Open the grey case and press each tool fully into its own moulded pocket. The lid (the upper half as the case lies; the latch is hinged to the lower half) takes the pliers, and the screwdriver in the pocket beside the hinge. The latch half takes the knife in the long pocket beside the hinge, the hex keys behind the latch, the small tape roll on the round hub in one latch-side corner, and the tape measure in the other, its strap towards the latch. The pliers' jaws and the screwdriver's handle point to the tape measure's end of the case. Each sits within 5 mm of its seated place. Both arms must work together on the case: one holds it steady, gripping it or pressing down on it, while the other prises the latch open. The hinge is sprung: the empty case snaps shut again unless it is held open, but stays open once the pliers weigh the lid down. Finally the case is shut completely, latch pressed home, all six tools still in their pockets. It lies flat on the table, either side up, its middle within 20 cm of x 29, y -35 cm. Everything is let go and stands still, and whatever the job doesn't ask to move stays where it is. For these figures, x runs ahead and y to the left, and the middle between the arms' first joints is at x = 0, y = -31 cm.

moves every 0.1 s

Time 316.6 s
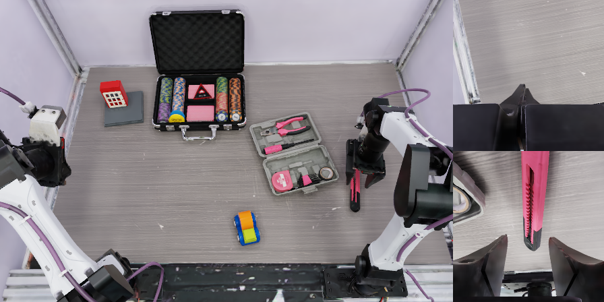C560 R583733358497600497598502482045 L405677343512575565599499483000

R503488503502502498500
R503488504502502498500
R503488505503501498500
R503489505503501498500
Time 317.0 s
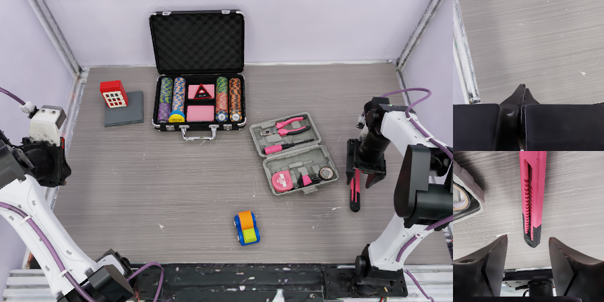C560 R583732358498600497598501481045 L405677343512575565599499483000

R502492504
R502496502
hold
hold
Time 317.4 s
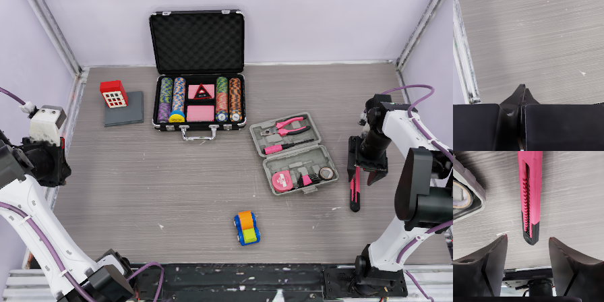C560 R584730359499600499598500481045 L405677343512575565599499483000

hold
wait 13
R502505500500500501460
R504508500500500501460
R507514499500500501467
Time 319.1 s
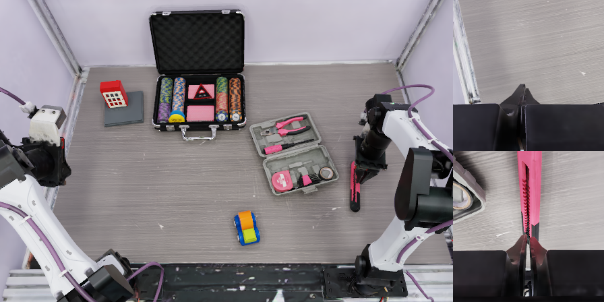C560 R584730359500600500598500481002 L405677343512575565599499483000

R510519497
R509523495
R506525492
R504523492
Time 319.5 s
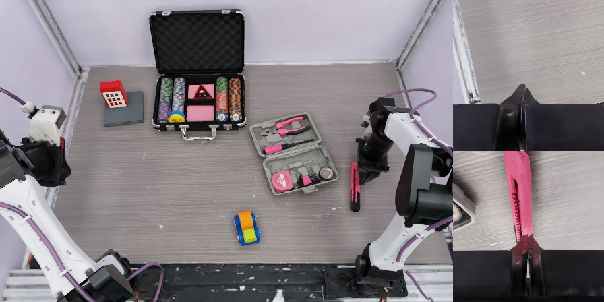C560 R587734359500600500598500480000 L405677343512575565599499483000

R504520493
R506517493
R506516492
R506516491
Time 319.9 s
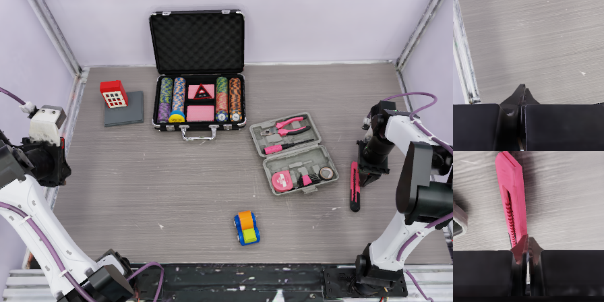C560 R588737360500600501598501480000 L405677343512575565599499483000

R505516490
R503514491
R502511491
R500509492
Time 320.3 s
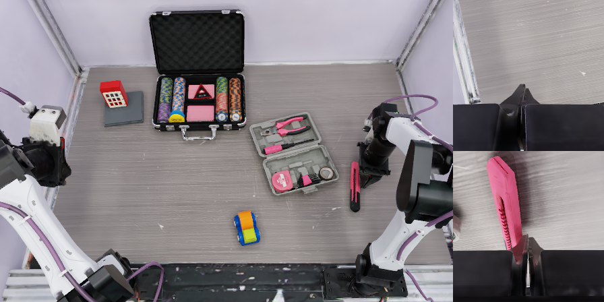C560 R589739360500600501598501481000 L405677343512575565599499483000

R500508491
R499498491497500501540
R497489491497500501540
R495483492497500501538
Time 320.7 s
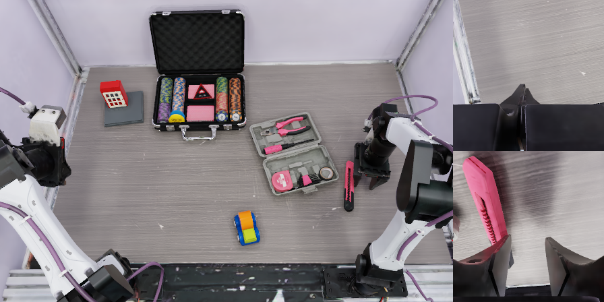C560 R589739359499600500598500481039 L405677343512575565599499483000

R492477494498500501508
R490472499500500501505
R489470501
R490475501
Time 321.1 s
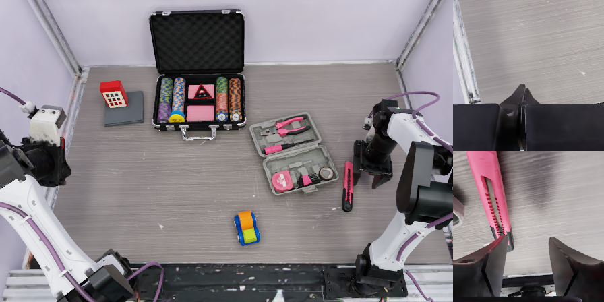C560 R588734358499600498598500481045 L405677343512575565599499483000

R492481499
R494487498
R494489498
R495489500
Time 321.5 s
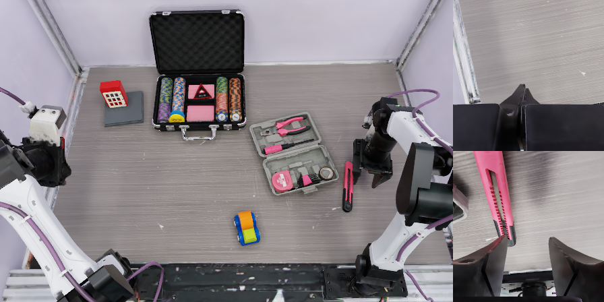C560 R588733358499600497598500481045 L405677343512575565599499483000

R495489500
R496490501
R497493501
R499497501
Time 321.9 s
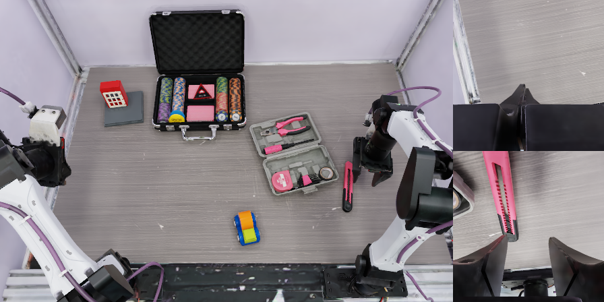C560 R587730358499600499598500480045 L405677343512575565599499483000

hold
hold
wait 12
R494502499500500500494
R487502497500500500494
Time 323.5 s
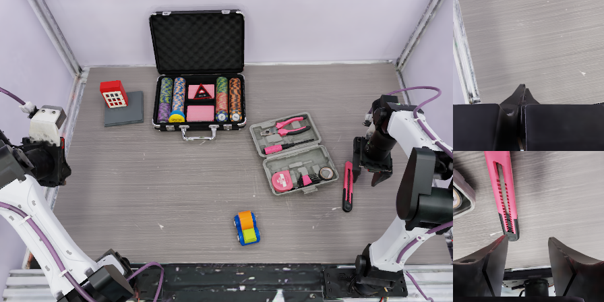C560 R586730358499600499598501480042 L405677343512575565599499483000

R479508495
R472514492
R479528491
R488537491
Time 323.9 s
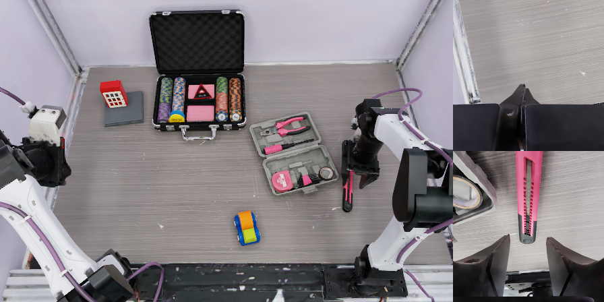C560 R579734357499600498599501483040 L405677343512575565599499483000

R497534495
R500528498
R501518499
R501511498
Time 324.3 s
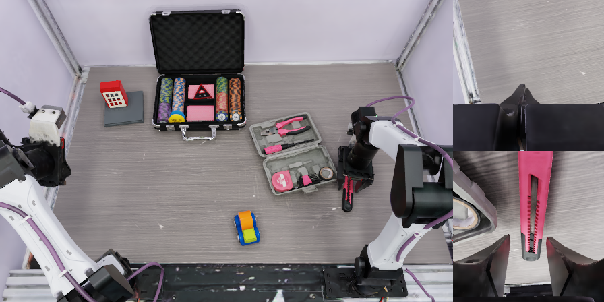C560 R578740357499600500598501482040 L405677343512575565599499483000

R501508495
R501508493
R501508491
R501506492
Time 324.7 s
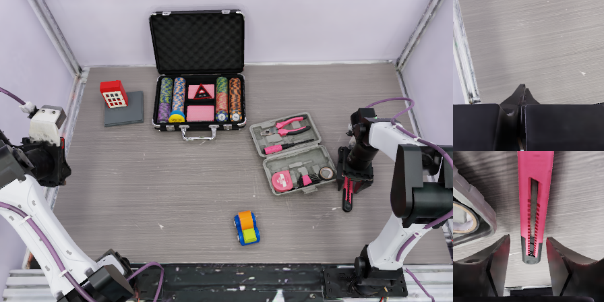C560 R578741357499600500598501481040 L405677343512575565599499483000

R501504495498500499471
R501502498499500499471
R501501499500500499479
R500501499500500500487
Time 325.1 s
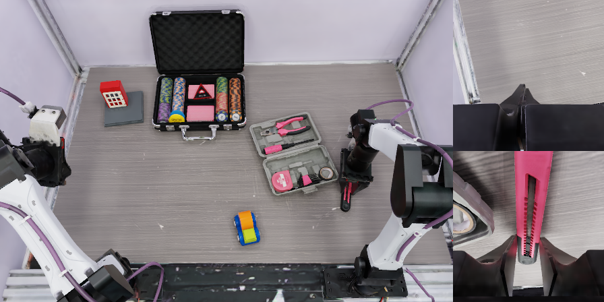C560 R578742356499600499598501481024 L405677343512575565599499483000

R500501499500500500487
R500501500500500500487
R500501499
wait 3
R500482499
R500463499
R498450502500495500490
R495439507501489500490
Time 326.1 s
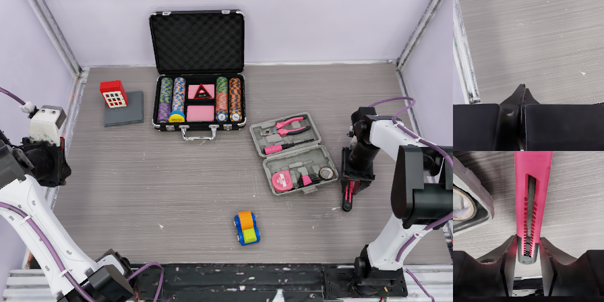C560 R578737356499600497598500481024 L405677343512575565599499483000

R489447514503478500490
R484460512501468500490
R478475510500459499490
R478483513499453499490
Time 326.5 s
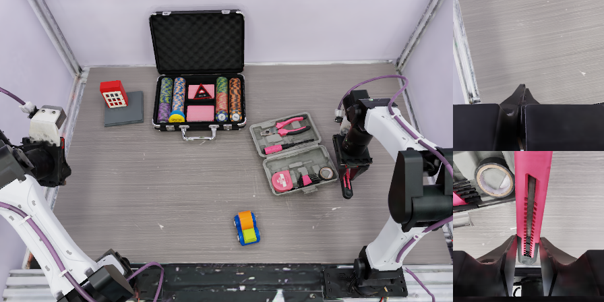C560 R573727361499600500600501508024 L405677343512575565599499483000

R478489517499450499490
R479490520499449499490
R479490522500448500490
R479488523501447500490
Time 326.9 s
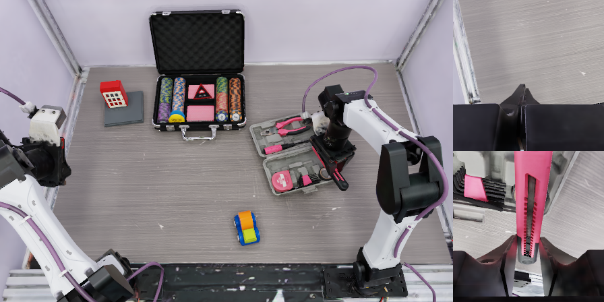C560 R565728366499600498585502553024 L405677343512575565599499483000

R479488523501447500490
R478489523501447500490
R477489523501446500490
R477489523501446500490
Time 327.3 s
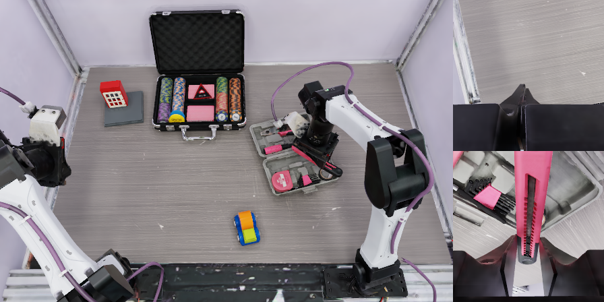C560 R558728372499600498551503586024 L405677343512575565599499483000

R477489523501446500490
R476489523501446500490
R476492524500446499490
R475496523500445499490
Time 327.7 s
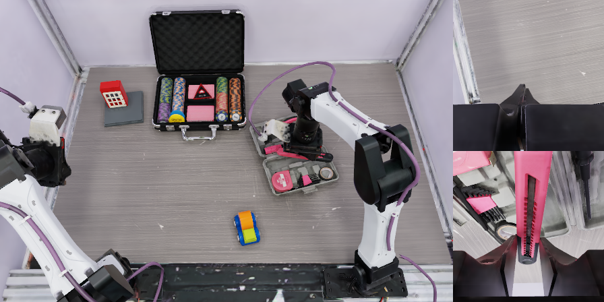C560 R550728378499600498505503600024 L405677343512575565599499483000

R481509518500458499490
R488520511500470500490
R493515509501482500490
R496509506501489500490
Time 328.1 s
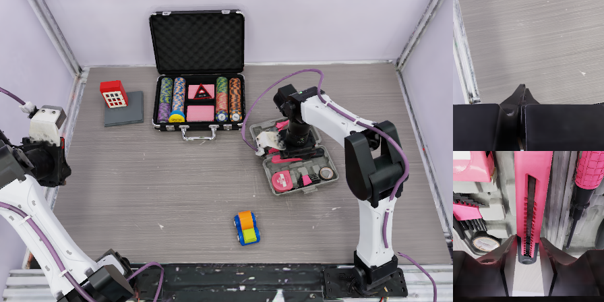C560 R547734381500600496478504597024 L405677343512575565599499483000

R496500505501493501490
R497496504502495501490
R497495502501496501490
R498495501501496500490
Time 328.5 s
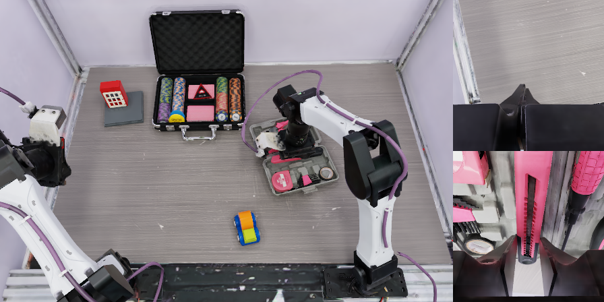C560 R547735382500600497475503597024 L405677343512575565599499483000

R498495500
R499495500
R499495499
R499495499
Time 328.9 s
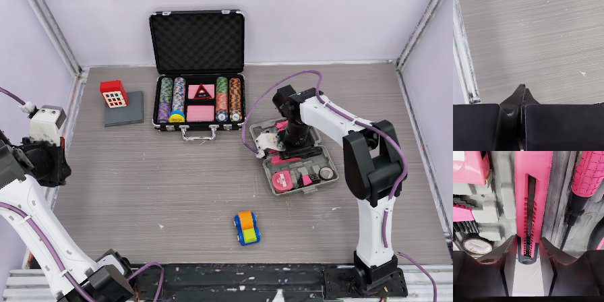C560 R546735382500600497472503596024 L405677343512575565599499483000

R499495499
R499495499
R500496500
R500496500
R500496500
R500496501
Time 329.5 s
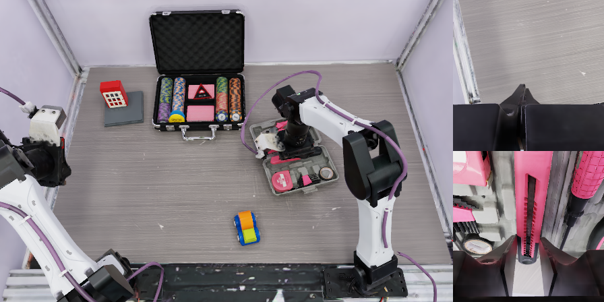C560 R546735382500600497472502596024 L405677343512575565599499483000

R500496501
R500498501
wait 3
R501503500500499500490
R501506499500497500490
R502509498500495500490
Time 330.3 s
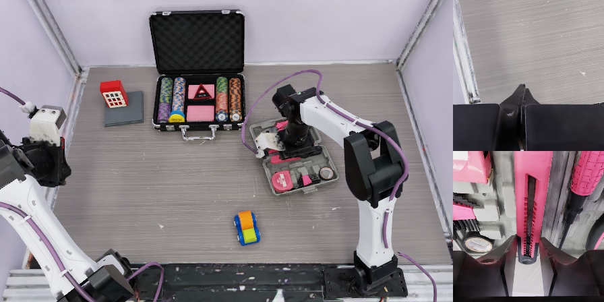C560 R546734382500600498471502596024 L405677343512575565599499483000

R502510498500496500490
R501511499500497500490
R500510502
R500511502
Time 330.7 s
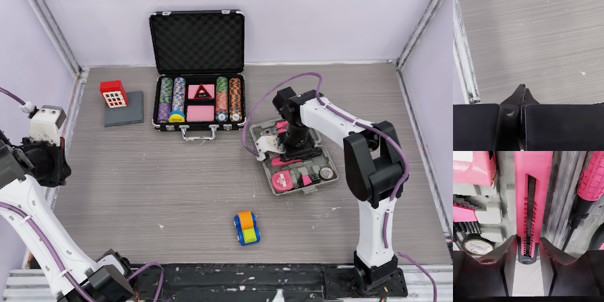C560 R546735381500600497470503595024 L405677343512575565599499483000

R500511501
R501510500
R501508501
R501508500
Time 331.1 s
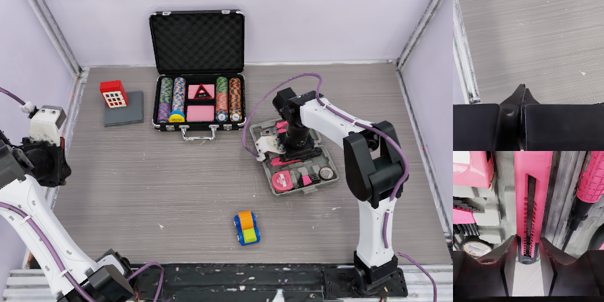C560 R546736382500600498469502595024 L405677343512575565599499483000

R501508500
R501508500
R501507500
R500506500
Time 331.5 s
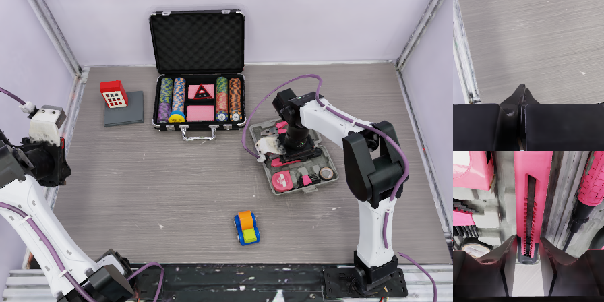C560 R546737381500600498468502595024 L405677343512575565599499483000

R500505500
R500504499
R501504499
R501504498
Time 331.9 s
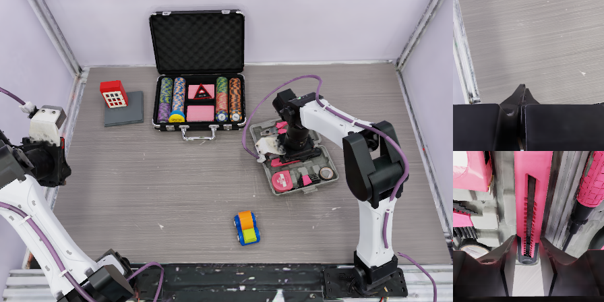C560 R546737382500600498468501595024 L405677343512575565599499483000

R501503499
R500503499
R500503499
R500503499
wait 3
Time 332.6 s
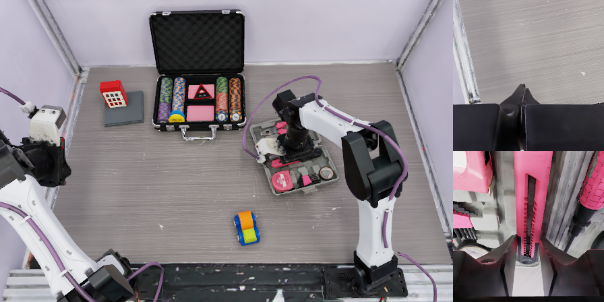C560 R546738382500600498468502595024 L405677343512575565599499483000

hold
hold
R500501500
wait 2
R499501500500500500514
R499501500500500500506
hold
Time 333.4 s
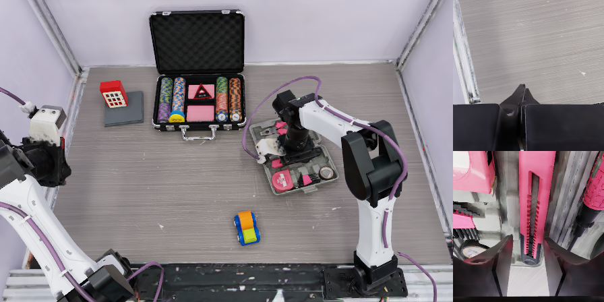C560 R547738381501600498468503595032 L405677343512575565599499483000

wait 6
R499495500
R498490500
R490483498
R482476496
R483477497
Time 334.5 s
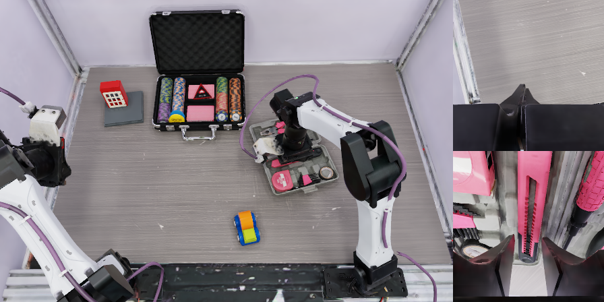C560 R544736382501600498467502594030 L405677343512575565599499483000

R489482496
R499489496
R502491497
R502491498
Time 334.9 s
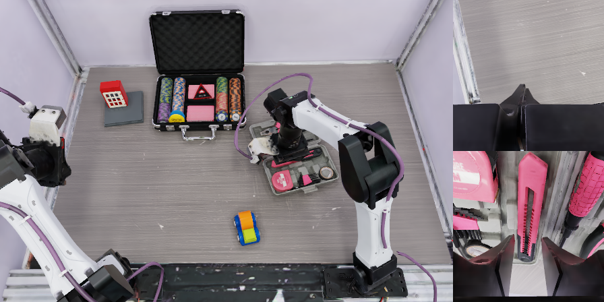C560 R541735381501600498466502594030 L405677343512575565599499483000

R502491499
R501491500
R500492501
R500493501
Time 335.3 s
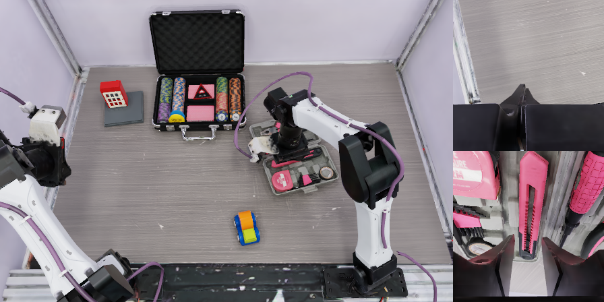C560 R542734380501600498467503594030 L405677343512575565599499483000

R500495501
R500496501
R500496502
R500496502
R500496502
R500497502
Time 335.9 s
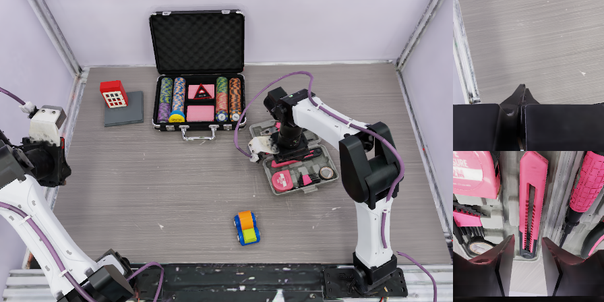C560 R542733380501600498467503595030 L405677343512575565599499483000

R500497501
hold
hold
hold
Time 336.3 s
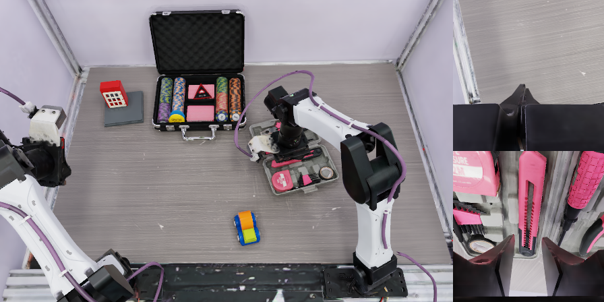C560 R541732380501600498467502595030 L405677343512575565599499483000

hold
hold
R499507501499502500480
R498513501499505500480
R497513501499505500485
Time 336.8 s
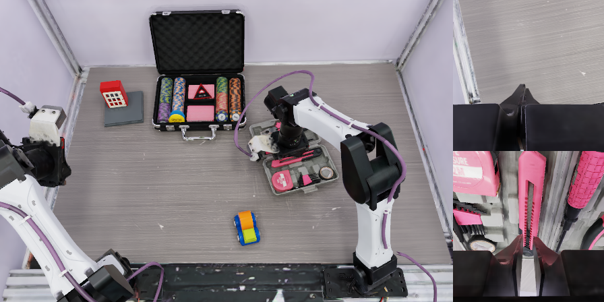C560 R542732380501600499469502595011 L405677343512575565599499483000

R497512502499504500500
R497517502
R498521502
R498521502
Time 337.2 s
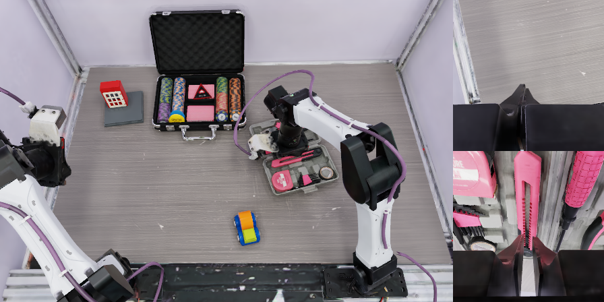C560 R541732381500600500471500596009 L405677343512575565599499483000

R498521500
R500526496496501499500
R500530493494501499500
R501530493494501499500
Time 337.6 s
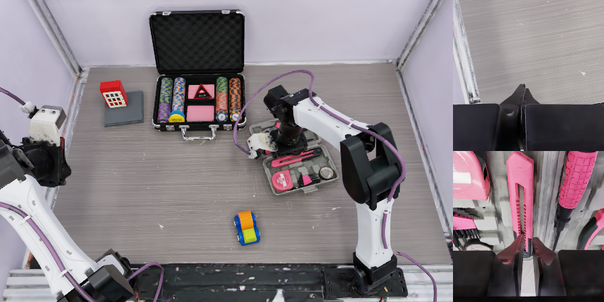C560 R541733382499600501471499596009 L405677343512575565599499483000

R501533491493501498500
R502533490493501498500
R502532490493501498500
R502532489493500499500
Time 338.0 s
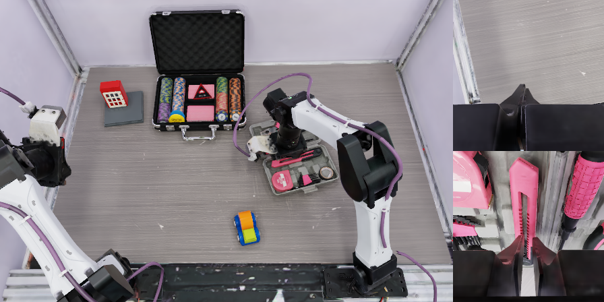C560 R541736381499600499471501596009 L405677343512575565599499483000

R501532489493500499500
R501532489493500499500
R501531490493500499500
R502530490493500499500
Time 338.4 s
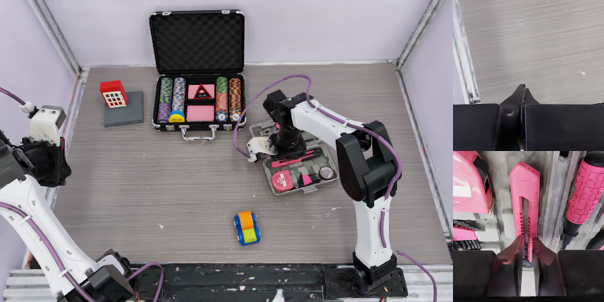C560 R541737381499600499471501596009 L405677343512575565599499483000

R502529489493500499500
R502529489493500499500
R502529489493500499500
R502529489493500499500
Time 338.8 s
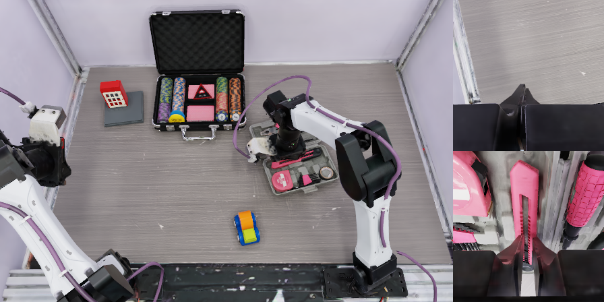C560 R540738381499600499471501596009 L405677343512575565599499483000

R502526489493500498500
R502524490494500498500
R502523490494500498500
R502524490494500498500
R502523490494500498500
R502523490494500498500
R502523490494500498500
R503527489494500498500
R503532487494500498500
R503531487494500498500
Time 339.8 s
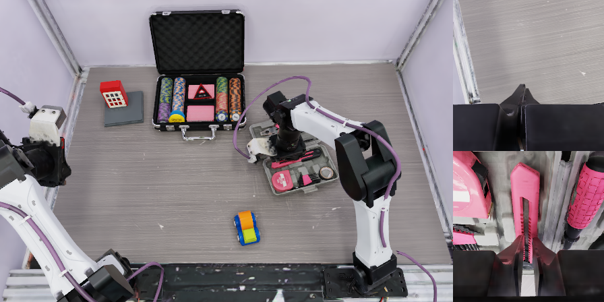C560 R540738381499600499471501596009 L405677343512575565599499483000

R503531488494500498500
R503531487493500498500
R503531487493500498500
R503522491494500498500
R503513494496500498500
R502504497497500498500
R502496500498500498500
R506486494498500498491
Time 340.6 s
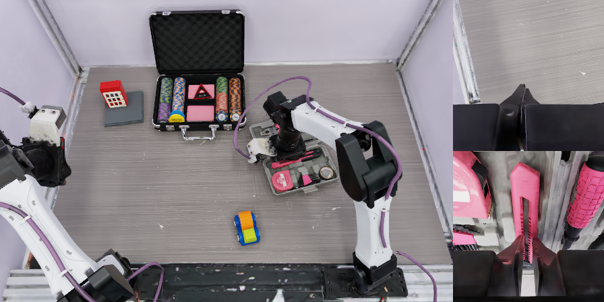C560 R540738381498600499471500596007 L405677343512575565599499483000

R509476488498500498491
R517476477
R522475469
R524476467502501500500
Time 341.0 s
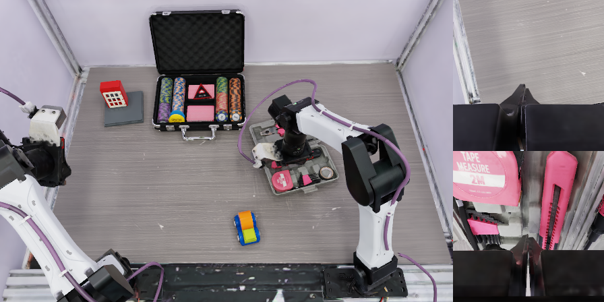C560 R546736373501600495472505596000 L405677343512575565599499483000

R522479470504500501500
R518484476504500501500
R515489479503499500500
R511489485503499501500
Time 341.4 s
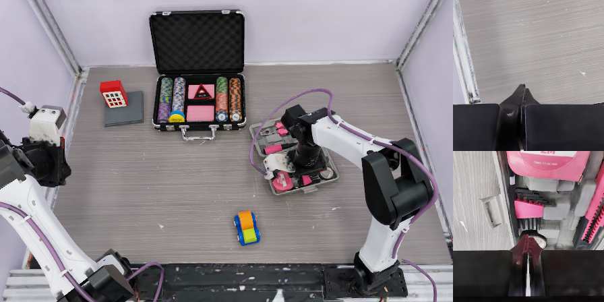C560 R552733364501600494474506596000 L405677343512575565599499483000

R508490491504499501500
R506493493504499501500
R504495495504498501500
R503496496504498501500
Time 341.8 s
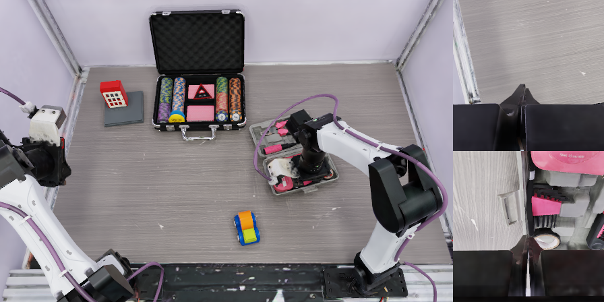C560 R554733360501600494474506596000 L405677343512575565599499483000

R502497496504498501500
R502496497505498501500
R501496497505498501500
R500495499505498501500
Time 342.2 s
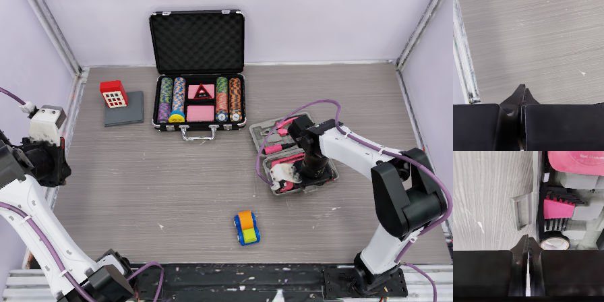C560 R556735357501600494474506596000 L405677343512575565599499483000

R499494502504499501500
R498493504504499501500
R498492504504499501500
R498492503504498501500
R498492503504498501500
